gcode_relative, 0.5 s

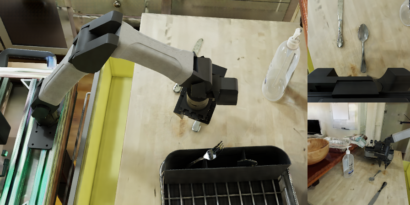R 416 23 51, 6 36 -93, 95 -30 -6, 51. Camera 357 -538 1001, -5 54 -84, 100 9 0

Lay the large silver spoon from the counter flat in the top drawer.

G91 G1 X0.1 Y0.2 Z-0.4 A0.1 B0.0 C0.0 S52.3
